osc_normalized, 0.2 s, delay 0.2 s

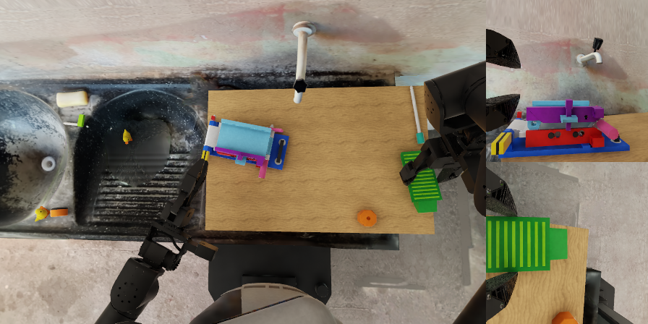R 322 -409 68, -45 -4 -89, -9 100 0, 75. L 364 162 161, 90 -44 1, 1 0 -100, 36. Camera 281 -5 890, 12 9 -99, 1 -100 -9

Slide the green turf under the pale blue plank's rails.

[0.004, 0.001, 0.097, 0.000, -0.004, 0.000, 0.27, 0.000, 0.000, 0.000, 0.000, 0.000, 0.000, 0.22]
